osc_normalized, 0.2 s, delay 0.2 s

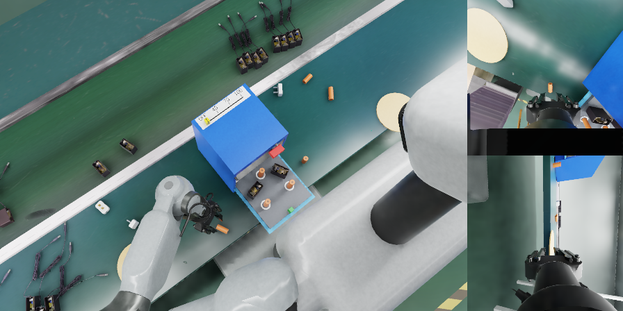R 75 -533 7, 98 2 -20, 20 1 98, 27. L 209 202 70, -30 -16 -94, 47 -88 0, 35. Camera 89 247 1242, 22 -18 -96, -58 -81 1

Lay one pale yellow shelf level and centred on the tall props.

[0.002, -0.001, -0.001, 0.000, 0.000, 0.000, 0.42, 0.001, 0.002, -0.002, 0.000, 0.000, 0.000, 0.19]
